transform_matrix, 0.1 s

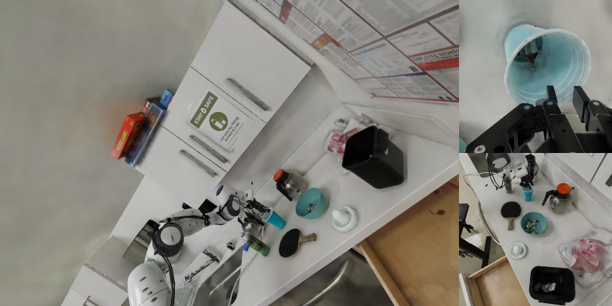R 731 262 133, 31 14 -94, 59 75 31, 25. Camera 108 -664 597, 66 75 -7, 40 -43 -81
matrix: -0.746 0.587 0.314 0.731 0.647 0.750 0.137 0.262 -0.155 0.306 -0.939 0.133; gripper: 0.025

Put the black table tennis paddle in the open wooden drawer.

matrix: -0.684 0.657 0.317 0.693 0.722 0.672 0.165 0.231 -0.104 0.342 -0.934 0.157
